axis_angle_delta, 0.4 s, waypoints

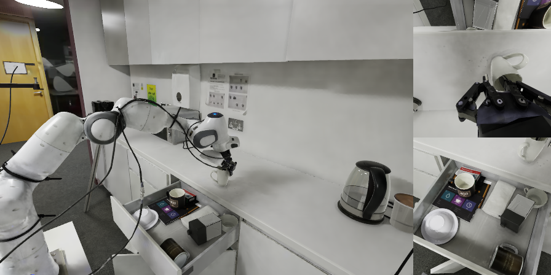R 812 -155 83, 32 1 -95, -3 100 0, 37. Camera 83 -775 578, 65 70 -30, 74 -67 2

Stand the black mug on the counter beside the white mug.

position: -1.6 0.1 2.9; rotation: -0.23 0.97 -0.04 0.5; gripper: 3.6
